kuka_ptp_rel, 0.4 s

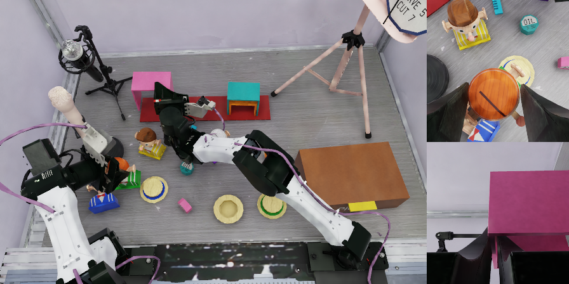R joints 55 152 112 43 50 90, 482 198 153, 100 9 3, 3 5 -100, 5. L joints 31 48 41 -55 56 58, 210 284 171, 64 -57 -51, -67 -74 0, 56. Camera -167 13 957, 49 3 -87, -2 -100 -4

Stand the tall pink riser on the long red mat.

R: PTP_REL {A1 0.02, A2 0.05, A3 -0.05, A4 -0.04, A5 0.00, A6 0.00}
R: GRIP(0.0)
L: GRIP(15.3)
